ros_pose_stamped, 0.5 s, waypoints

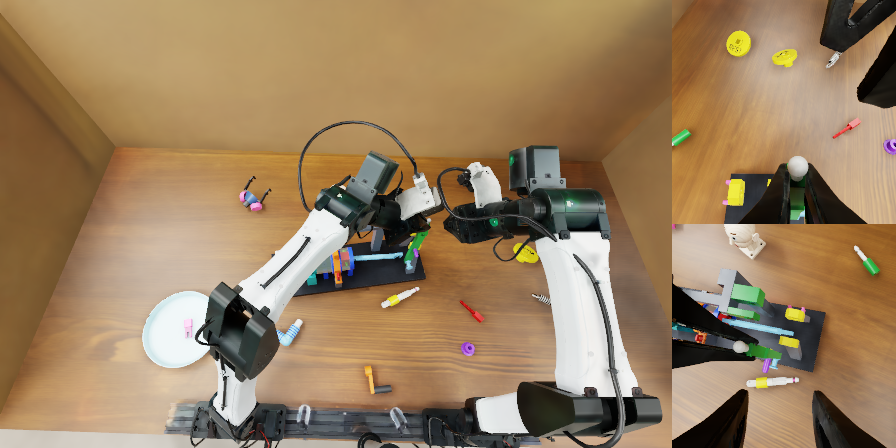R 349 -186 304, 39 35 -85, 35 -91 -22, 37. L 367 -133 261, 10 -82 -56, -99 -15 5, 10. Camera 12 40 895, 49 1 -87, 3 -100 0
right_pose: {position: {x: 0.3492, y: -0.1864, z: 0.3041}, orientation: {x: -0.951, y: -0.146, z: -0.229, w: 0.148}}
right_gripper: {position: 0.0372}
left_pose: {position: {x: 0.3674, y: -0.1333, z: 0.2608}, orientation: {x: 0.678, y: -0.568, z: 0.340, w: 0.321}}
left_gripper: {position: 0.0095}

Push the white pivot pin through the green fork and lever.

right_pose: {position: {x: 0.4043, y: -0.2111, z: 0.2328}, orientation: {x: -0.930, y: -0.200, z: -0.221, w: 0.213}}
right_gripper: {position: 0.0384}
left_pose: {position: {x: 0.3673, y: -0.1357, z: 0.2598}, orientation: {x: 0.678, y: -0.572, z: 0.351, w: 0.300}}
left_gripper: {position: 0.0000}
